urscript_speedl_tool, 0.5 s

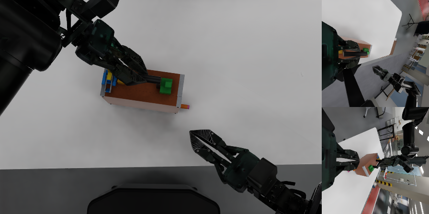R 91 664 49, -68 43 60, 66 0 75, 0. L -32 647 186, 70 61 -37, -14 -40 -91, 18. Camera 843, 2 98 17, 100 -2 0

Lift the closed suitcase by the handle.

speedl(in_tool([0.000, 0.000, 0.000, 0.00, 0.00, 0.00]), a=5) # right
rq_move(255) # right
speedl(in_tool([-0.012, -0.006, 0.009, 0.00, 0.00, 0.00]), a=5) # left
rq_move(255) # left
